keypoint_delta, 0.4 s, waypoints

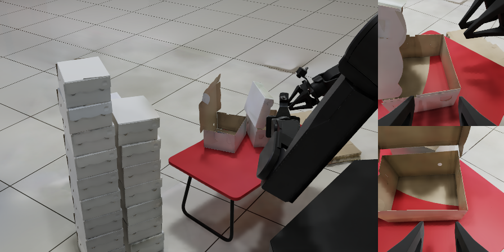R 347 770 1508, -84 53 -9, -10 1 99, 31. L 283 765 1361, 6 41 91, 100 0 -6, 43. Camera 871, -1 49 87, 100 1 0

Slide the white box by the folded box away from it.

R500500500500500504501500495 L507514514500492502511493504
